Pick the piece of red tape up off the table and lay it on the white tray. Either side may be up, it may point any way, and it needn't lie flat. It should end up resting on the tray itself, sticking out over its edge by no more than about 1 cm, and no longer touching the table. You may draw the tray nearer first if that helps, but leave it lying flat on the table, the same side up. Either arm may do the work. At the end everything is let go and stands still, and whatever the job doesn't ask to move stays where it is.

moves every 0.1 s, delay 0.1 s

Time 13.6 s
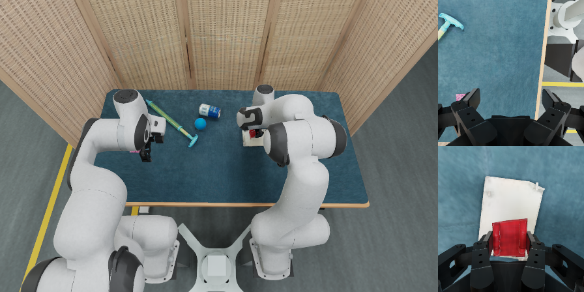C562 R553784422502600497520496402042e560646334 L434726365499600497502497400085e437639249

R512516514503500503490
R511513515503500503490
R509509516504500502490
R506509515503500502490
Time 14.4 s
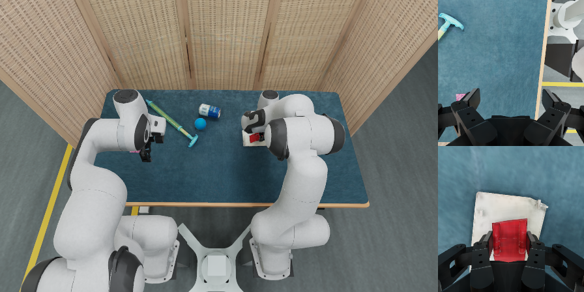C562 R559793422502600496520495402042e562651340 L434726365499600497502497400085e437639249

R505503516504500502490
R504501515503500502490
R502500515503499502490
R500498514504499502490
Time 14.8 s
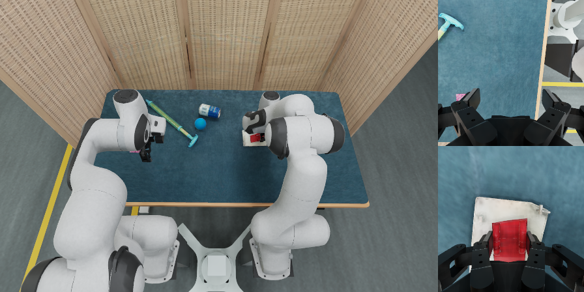C562 R561794423502600496520496402042e562652341 L434726365499600497502497400085e437639249

R499498513503499502490
R499498513503500502490
R499498513503500502490
R499498511503500502490
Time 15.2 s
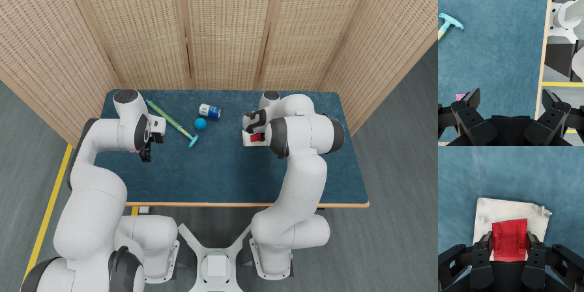C562 R561794424501600497520497402042e563652341 L434726365499600497502497400085e437639249

R499498508
R500499504
hold
hold
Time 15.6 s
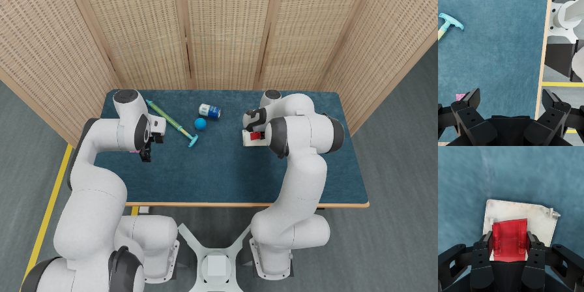C562 R561794426500600499521499402042e563652342 L434726365499600497502497400085e437639249

hold
hold
R499499499500500500522
R499499499500500500522
R499498499500500500522
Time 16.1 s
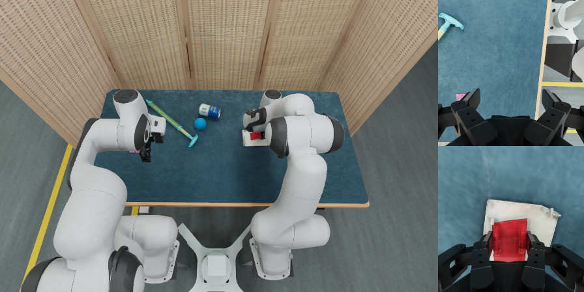C562 R561794427500600499520499402044e563652342 L434726365499600497502497400085e437639249

R499496499500500500517
R499487499
R499477499
R499459498
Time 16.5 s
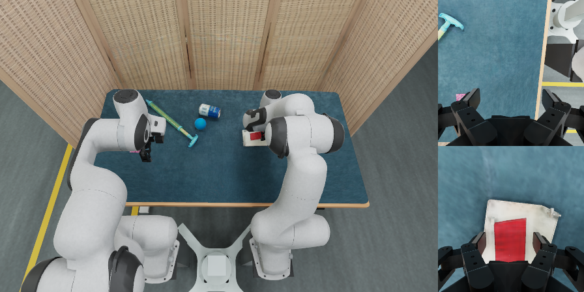C562 R561794427500600499520499402064e563652341 L434726365499600497502497400085e437639249

R499442496
R499429494
R499423492
R499442490
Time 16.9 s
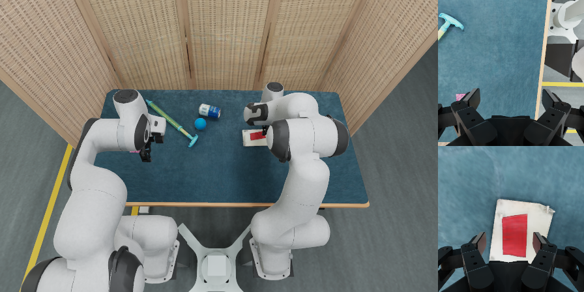C562 R561781429500600500520500402064e563647336 L434726365499600497502497400085e437639249

R499464489
R500485489
R500498488
R500502488
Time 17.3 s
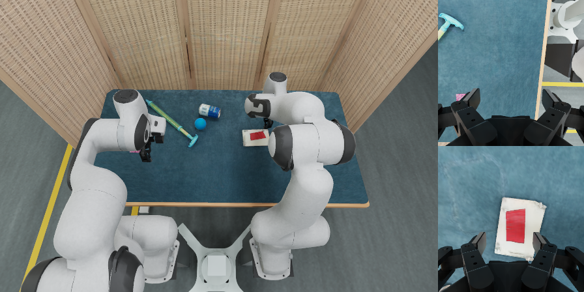C562 R561768429500600501521501402064e562643328 L434726365499600497502497400085e437639249

R500502489
R500500491
R500498494
R500497497
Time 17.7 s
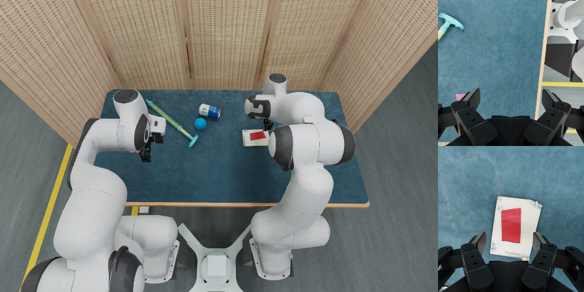C562 R561770427500600499521499402064e562643328 L434726365499600497502497400085e437639249

R500496498
R500496498
R500496499
R500497499
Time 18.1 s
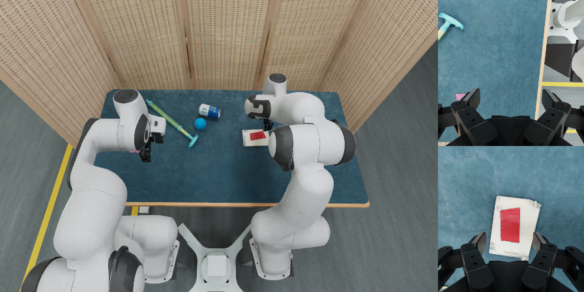C562 R561769427500600499521499402064e562642328 L434726365499600497502497400085e437639249

hold
hold
hold
hold
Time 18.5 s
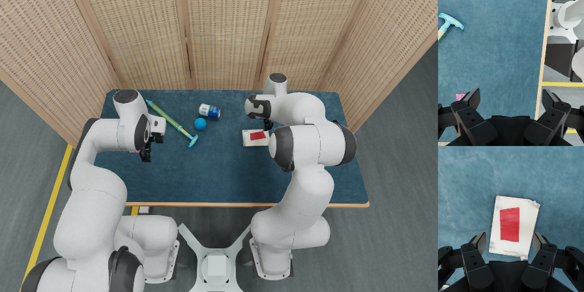C562 R561769426500600499521499402064e562642327 L434726365499600497502497400085e437639249

hold
hold
hold
hold
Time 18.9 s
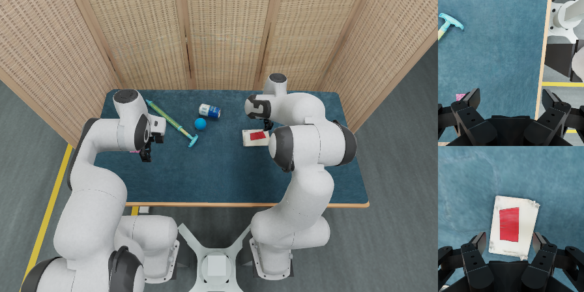C562 R561769426500600499521499402064e562642327 L434726365499600497502497400085e437639249

hold
hold
hold
hold
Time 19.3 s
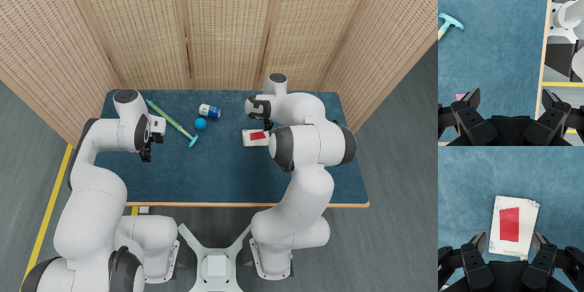C562 R561769426500600499521499402064e562642327 L434726365499600497502497400085e437639249

hold
hold
hold
hold
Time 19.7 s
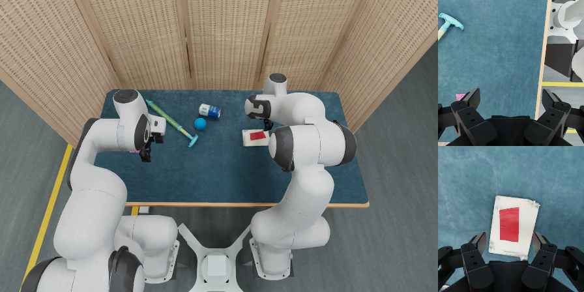C562 R561769426500600499521499402064e562642327 L434726365499600497502497400085e437639249

done
